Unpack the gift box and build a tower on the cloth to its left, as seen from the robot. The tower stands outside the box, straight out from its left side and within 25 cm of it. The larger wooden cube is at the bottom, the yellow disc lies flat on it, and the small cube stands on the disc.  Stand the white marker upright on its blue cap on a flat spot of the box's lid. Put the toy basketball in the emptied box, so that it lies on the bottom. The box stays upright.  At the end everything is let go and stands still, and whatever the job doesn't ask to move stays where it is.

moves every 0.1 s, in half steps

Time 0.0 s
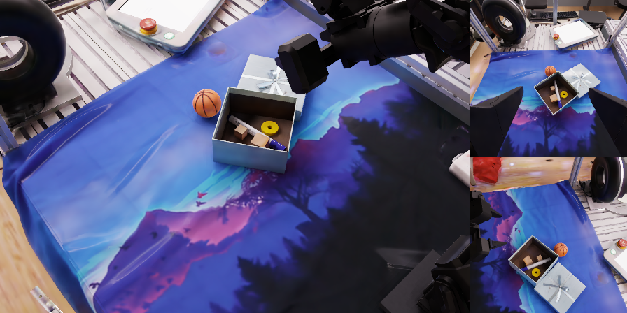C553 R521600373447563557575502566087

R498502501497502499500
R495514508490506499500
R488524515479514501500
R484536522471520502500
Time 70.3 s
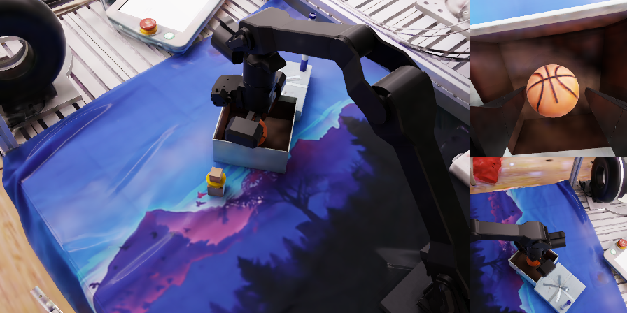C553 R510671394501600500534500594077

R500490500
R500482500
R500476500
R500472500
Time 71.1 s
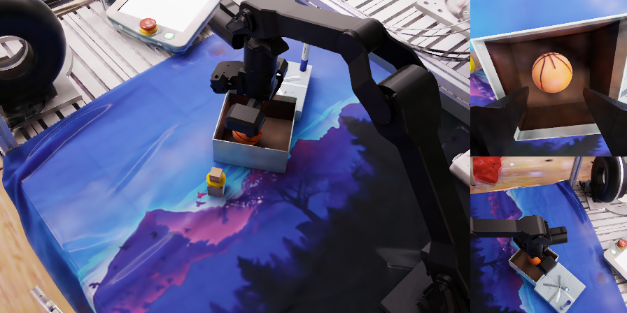C553 R510662394501600500534499594072

R500474500
R500472500
R502472499
R500472500
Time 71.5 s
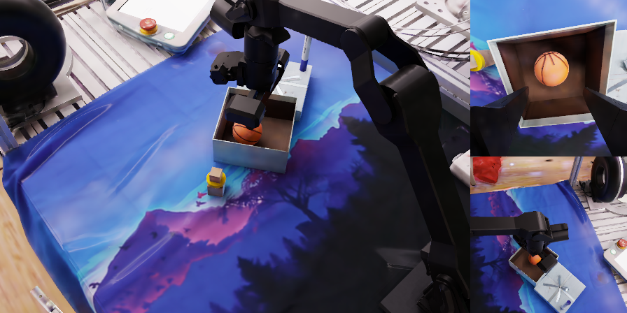C553 R510657394501600500534499594072

R500472500
R500472500
R500474500
R500484500
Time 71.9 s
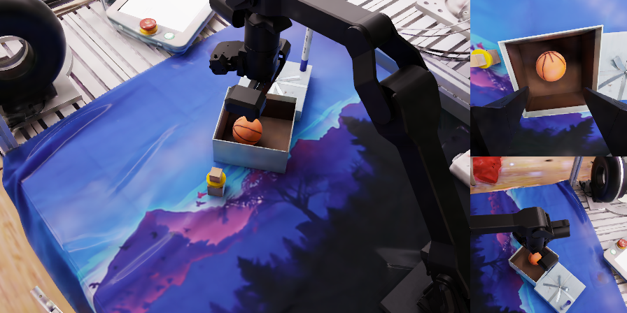C553 R510651394501600500534499594072

R500494500
hold
hold
hold
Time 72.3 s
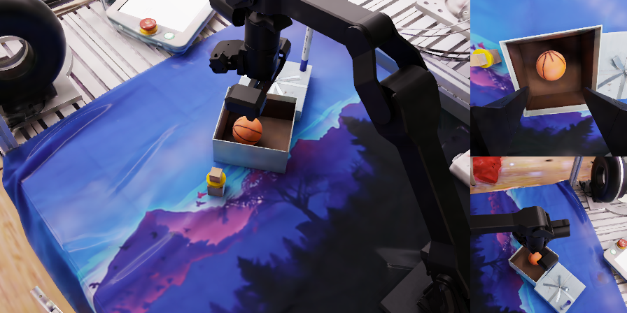C553 R510651394501600500534499594072

hold
hold
hold
hold
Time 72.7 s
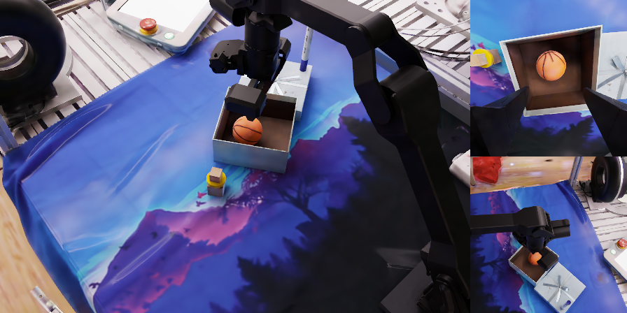C553 R510651394501600500534499594072

hold
hold
hold
hold
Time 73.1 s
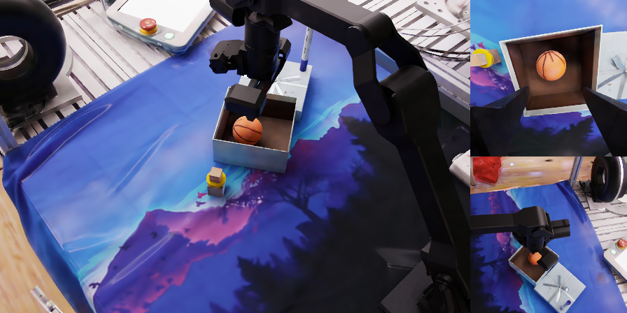C553 R510651394501600500534500594072

done
